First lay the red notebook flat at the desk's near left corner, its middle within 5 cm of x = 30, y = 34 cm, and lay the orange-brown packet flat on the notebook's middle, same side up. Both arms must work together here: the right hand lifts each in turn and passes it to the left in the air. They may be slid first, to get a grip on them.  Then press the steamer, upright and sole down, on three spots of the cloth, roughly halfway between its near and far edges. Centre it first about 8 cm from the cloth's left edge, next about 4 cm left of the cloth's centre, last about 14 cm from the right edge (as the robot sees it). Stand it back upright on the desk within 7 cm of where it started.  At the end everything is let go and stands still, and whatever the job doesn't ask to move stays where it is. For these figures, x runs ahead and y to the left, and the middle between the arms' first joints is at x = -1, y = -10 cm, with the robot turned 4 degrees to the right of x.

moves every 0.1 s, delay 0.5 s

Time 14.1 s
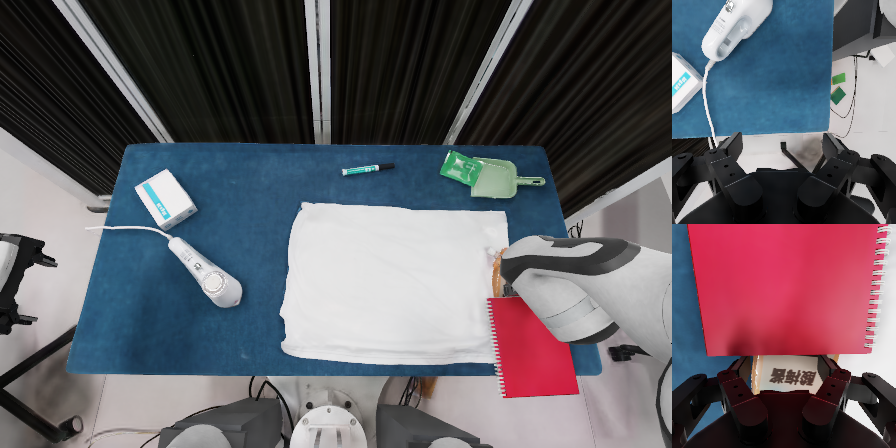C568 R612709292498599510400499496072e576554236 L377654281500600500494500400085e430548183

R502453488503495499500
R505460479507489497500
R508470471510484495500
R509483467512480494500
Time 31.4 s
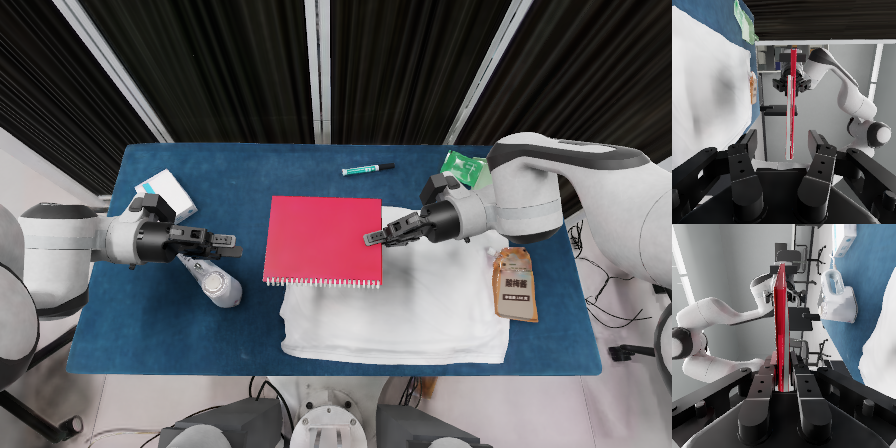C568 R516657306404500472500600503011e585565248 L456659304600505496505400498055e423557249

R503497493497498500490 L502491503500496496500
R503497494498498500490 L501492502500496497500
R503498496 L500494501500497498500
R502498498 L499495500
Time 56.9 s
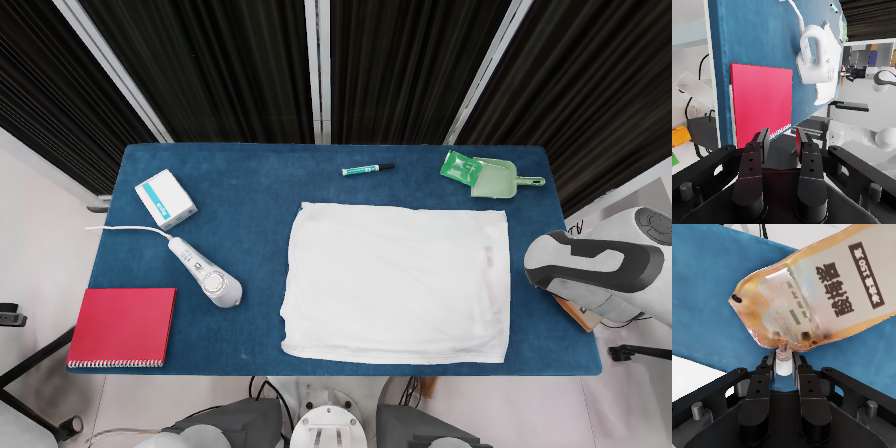C568 R622708299500600499527499404017e584557237 L346683274587550501550413501030e382582252

hold
R499499499
R499499499
R499499499
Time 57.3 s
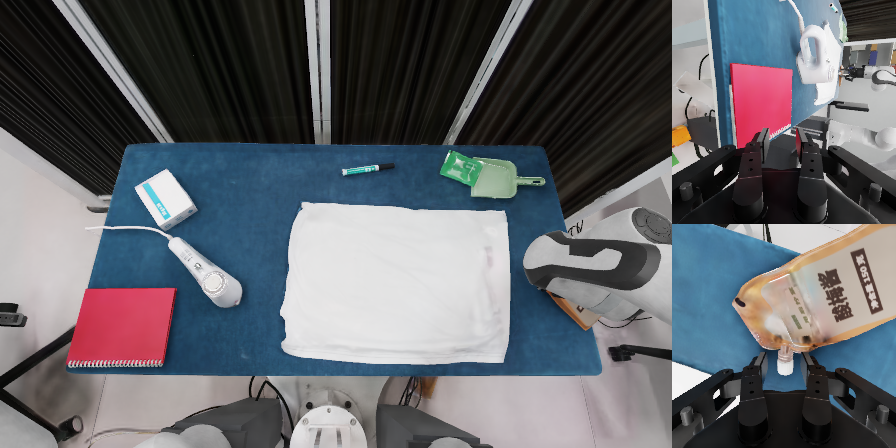C568 R623710301501600500529500404037e586559239 L346683274587550501550413501030e382582252

R499499499
R499499499
R499499499
R499499499
R501485499
R504471499
R517455492504498503530
R529442485508497505530
R538447477512496507528
R540459470514495508516
R535473468515495509505
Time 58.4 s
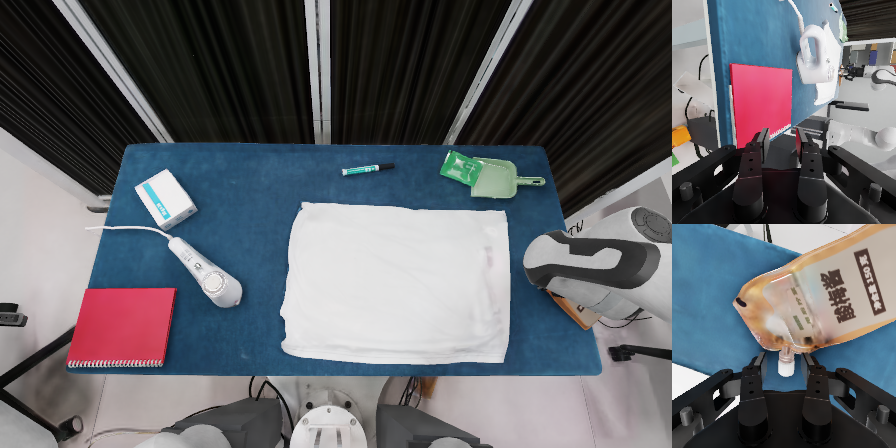C568 R623710301500600500529500404037e586559238 L346683274587550500550413501030e382582253

R529484469515494509500
R527488472515494510500
R527487476515494509500
R530485480516494510500
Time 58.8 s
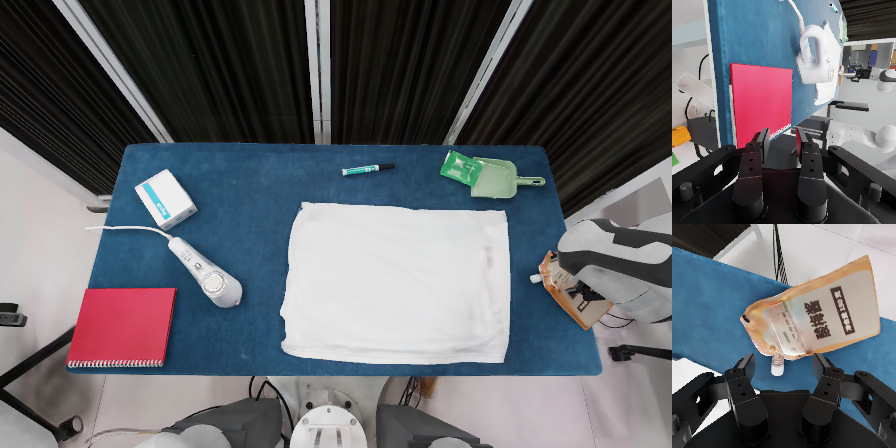C568 R633698299496600508532508406065e586555230 L346683274587550500550413501030e382582253

R533483483517494509500
R534485486517495509500
R537489486519494510500
R539494487521494512500
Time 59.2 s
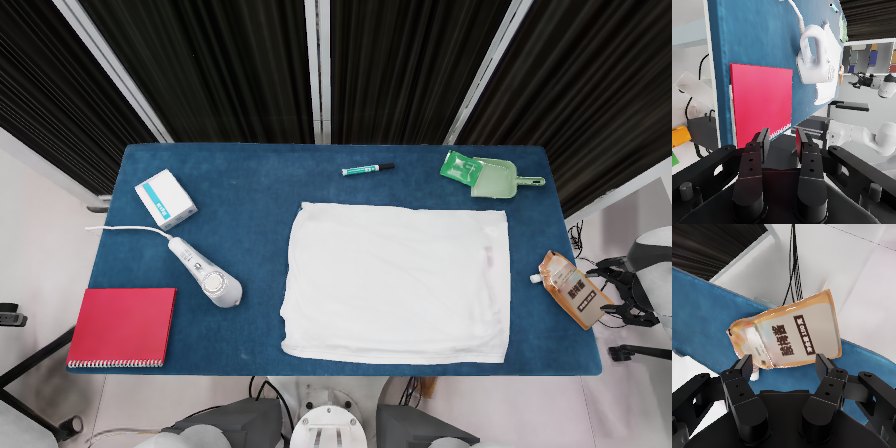C568 R645694288487597521536524410067e589553223 L346683274587550500550413501030e382582253

R532500493518495510500
R529509497519495510500
R524515501521494511500
R517523507524492513500
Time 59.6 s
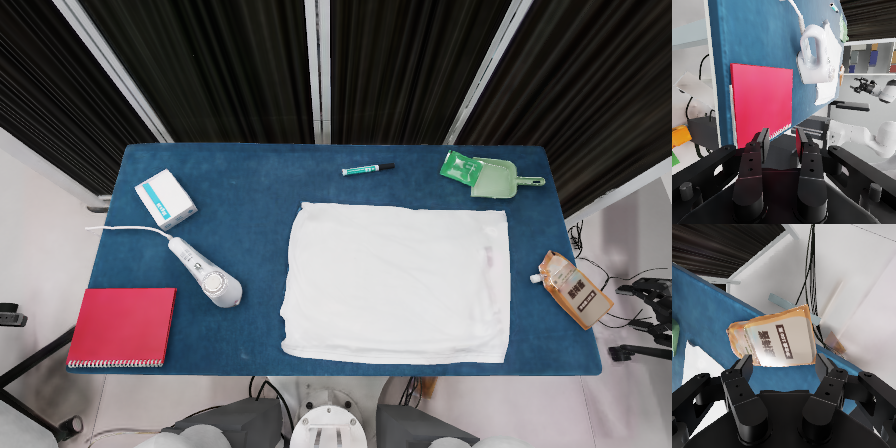C568 R655689280477592533539540417067e593554217 L346683274587550500550413501030e382582253

R514528508525492513500
R512524510520495510500
R510523512518496508500e541538491
R507518515517497507500
